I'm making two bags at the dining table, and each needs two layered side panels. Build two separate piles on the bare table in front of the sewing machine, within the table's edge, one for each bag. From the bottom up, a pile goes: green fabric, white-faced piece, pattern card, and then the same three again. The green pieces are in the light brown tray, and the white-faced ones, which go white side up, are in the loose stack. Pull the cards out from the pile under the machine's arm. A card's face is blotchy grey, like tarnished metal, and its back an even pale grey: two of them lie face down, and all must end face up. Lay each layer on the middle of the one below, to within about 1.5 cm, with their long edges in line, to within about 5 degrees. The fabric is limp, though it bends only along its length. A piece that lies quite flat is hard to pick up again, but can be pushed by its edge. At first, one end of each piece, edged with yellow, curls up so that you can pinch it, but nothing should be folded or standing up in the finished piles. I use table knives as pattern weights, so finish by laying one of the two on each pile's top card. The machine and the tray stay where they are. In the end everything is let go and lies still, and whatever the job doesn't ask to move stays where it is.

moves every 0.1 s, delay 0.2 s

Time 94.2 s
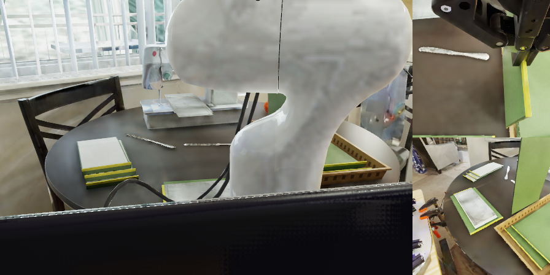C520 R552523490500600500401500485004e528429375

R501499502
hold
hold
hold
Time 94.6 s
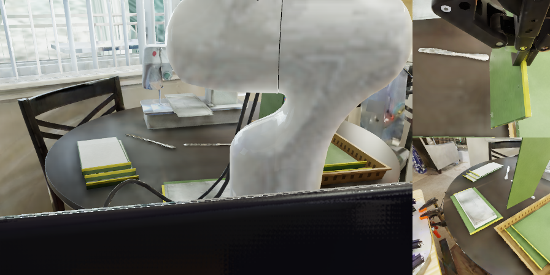C520 R552523491500600500401500485004e528430376

hold
hold
hold
hold
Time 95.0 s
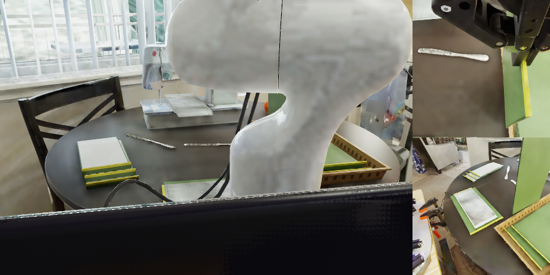C520 R552523491500600500401500485004e528430376

hold
hold
hold
hold
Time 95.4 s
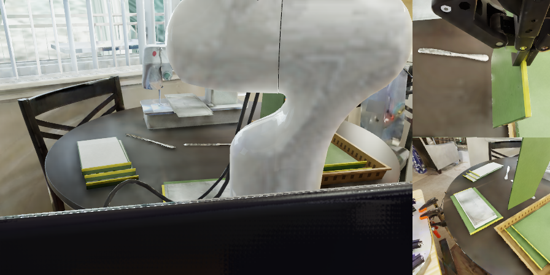C520 R552523491500600500401500485004e528430376

hold
hold
hold
hold
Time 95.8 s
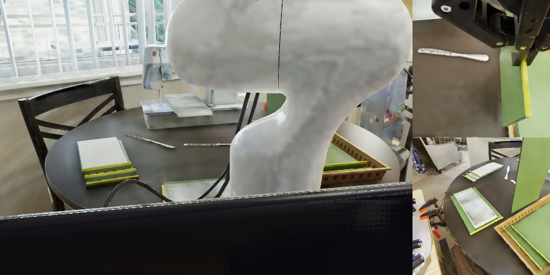C520 R552523491500600500401500485004e528430376

R499507499
R499514499
R499521500
R498526500
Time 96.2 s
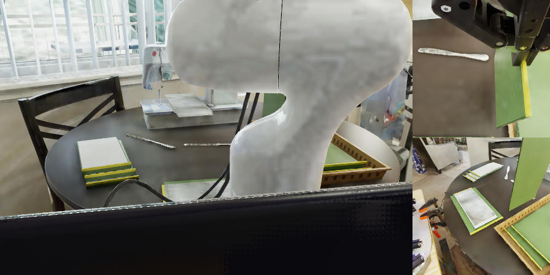C520 R552523491500600500401500485004e528430376

R497524501
R496520502
R492517502
R489515501
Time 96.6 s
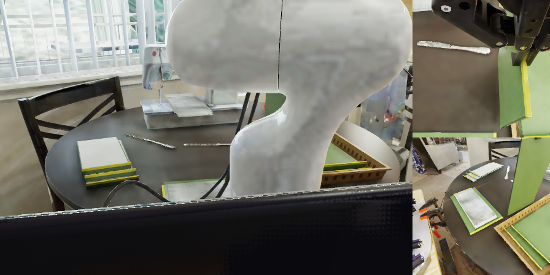C520 R552529490499600497401499485004e529430378

R482515500
R476516499
R468521497503502499496
R462528495503502499496
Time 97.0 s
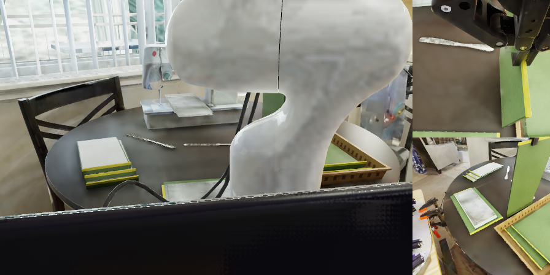C520 R549532490499600497401499483004e528431379

R461530494503503499496
R461531494503503499496
R462532494503503499496
R462533494503503499496
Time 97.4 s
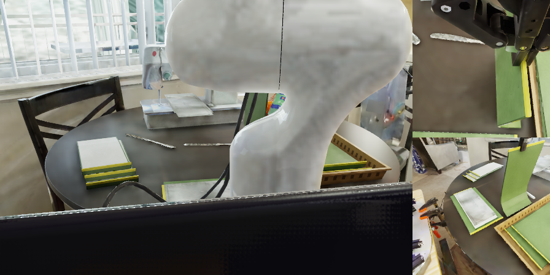C520 R539539489499600497402499482004e527431379

R473525496503503499496
R473526496502503499496
R472527496503503499496
R467531495503503499496
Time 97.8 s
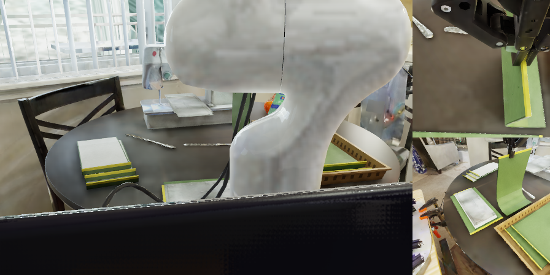C520 R528547487499600497402499483004e525431381

R474526496503502499496
R472527496502502499496
R471528496502503499496
R467531495503503499496
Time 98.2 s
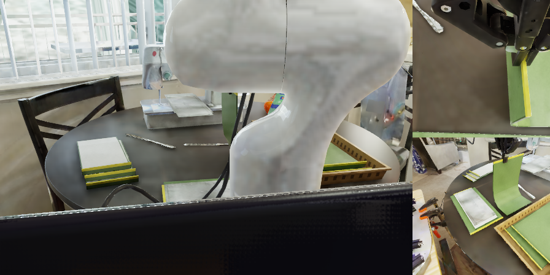C520 R520555486499600497402499482004e524432383

R474526496503503499496
R472527496503503499496
R471528496503503499496
R466532495503503500496
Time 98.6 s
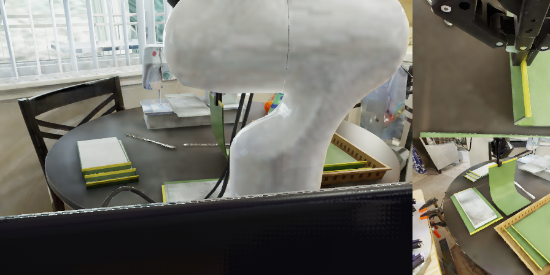C520 R511562485500600497402499483004e522433386

R473526496502502500496
R472528495502502500496
R472529496502503499496
R468532495503503499496
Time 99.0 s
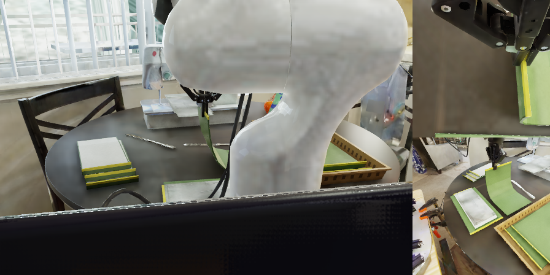C520 R502569483500600497402499483004e520435390

R465537495503503500496
R464540494502502500496
R468537495502502500496
R470538496502503500496
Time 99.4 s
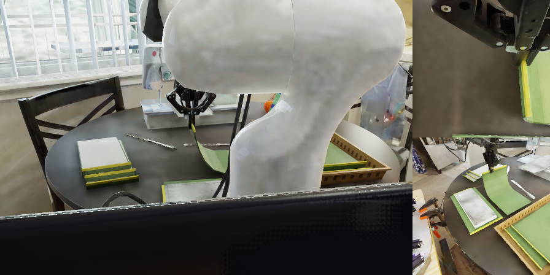C520 R493577482500600498401500483004e518438395

R470539497502503500496
R475534499502503500496
R477534500502503500496
R479534501502503500496
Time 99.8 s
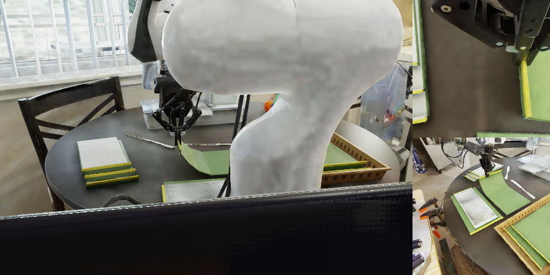C520 R484588480500600498402500483004e515442401

R483531502502503500496
R486529503502502499496
R492520504503502499496
R496513504503502499496
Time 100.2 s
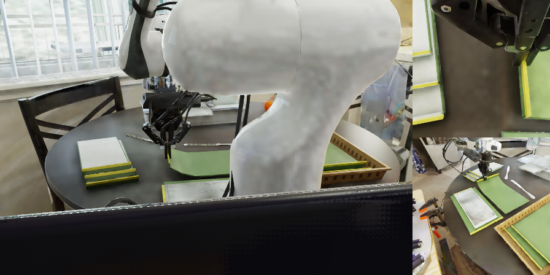C520 R478596479499600497401499483004e512447406

R498507504503502499496
R500503504503503500496
R500502504503503500496
R500502503502502500496
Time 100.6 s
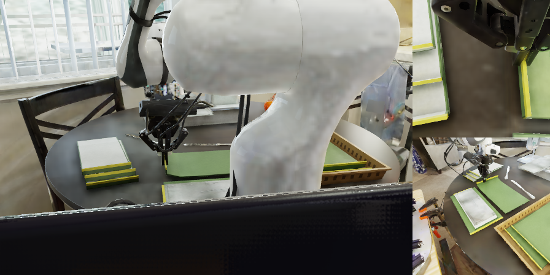C520 R477600479500600497401499483004e510450409

R501503501502502499523
R500503500501501499523
R500502499501501500522
R500501498500500500512
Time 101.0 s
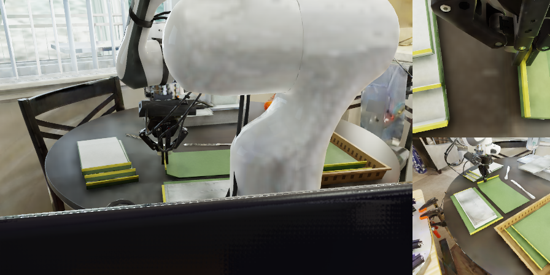C520 R476600480500600499401500484010e510450409

R501500498
R502500498
R501499498
R501499498
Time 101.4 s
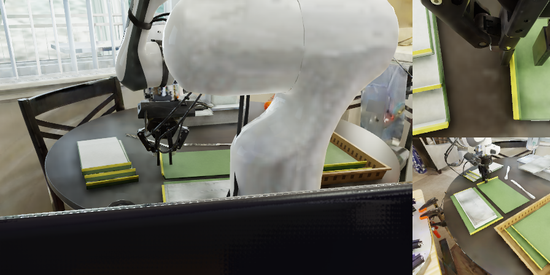C520 R476600480500600500401500485027e509450409

R501499498
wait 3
R493500499
R488501498
R486501498
R484503498
R485505499
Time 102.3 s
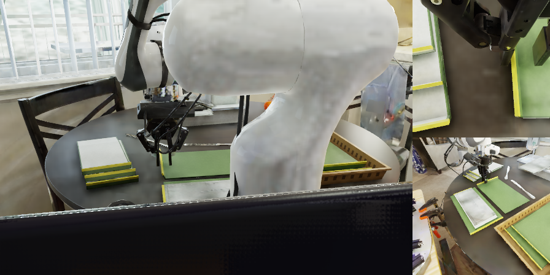C520 R475601479500600499401500484027e509450409

R487507500
R489509502
R490511503
R491510504
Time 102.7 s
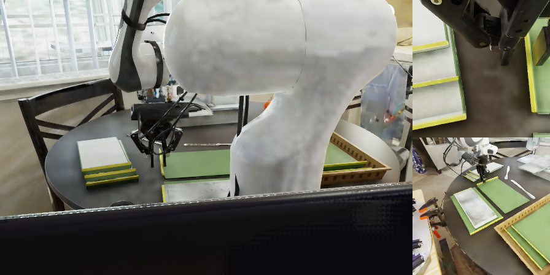C520 R472601478500600499401500484027e507450408

R492510505
R494510506
R495509507
R496507507
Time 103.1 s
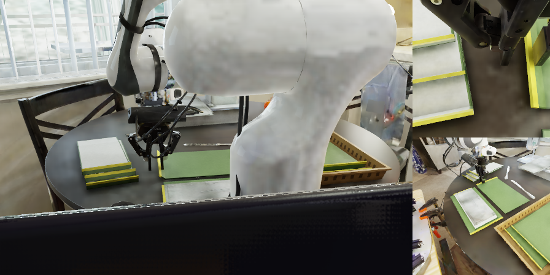C520 R471603477500600499401500484027e507451409

R496506508
R496505507
R496504507
R496504507
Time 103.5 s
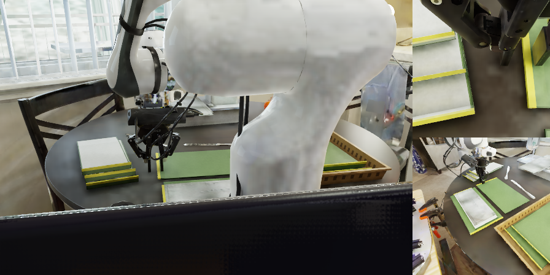C520 R471604477500600499401500484027e506452410

R496504506
R497503504
R499502502
R500502501
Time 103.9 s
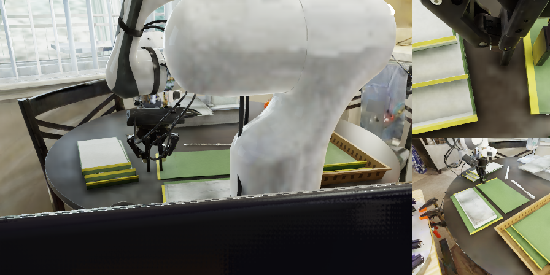C520 R470604478500600500401500484027e506453410

R501502500
R501502499
R501502499
R501502499
R501502499
R501502499
R501502499
R501502499
R501502499
R501498499
R501494499
R501484499
R501474499
R500470498499493500500
R500466496499486500500
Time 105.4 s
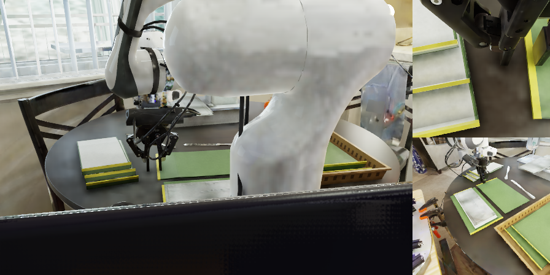C520 R469604479500600500401500485027e505453410

R497465494499478500500
R496465492499474500500
R494467490499472500500
R492468489498471500500
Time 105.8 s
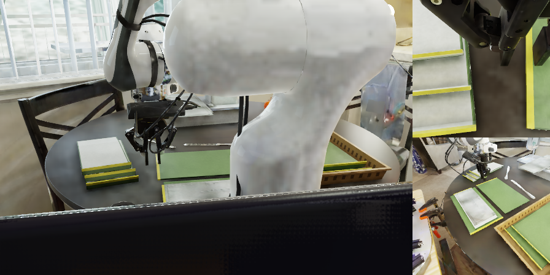C520 R468600480500600501404500473027e506451409

R490470488498470499500
R489472489499469499500
R486473490499469500500
R485475490499470500500
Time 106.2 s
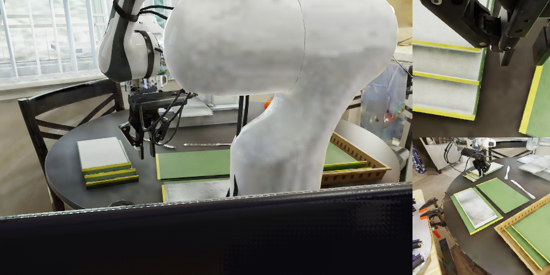C520 R464595479500600500415500448027e507449407

R485477490499470499500
R484478490499470499500
R483479490499469499500
R483481491499469499500
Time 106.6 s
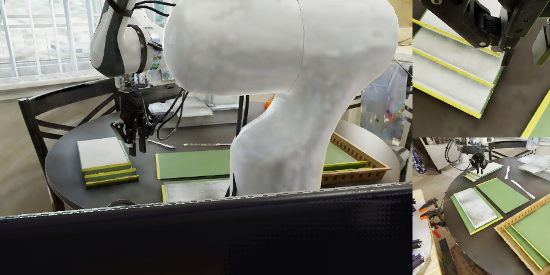C520 R458592478500600501433500426027e507448406

R483483492499469499500
R483485492499470500500
R483488493499470500500
R483491493499470500500
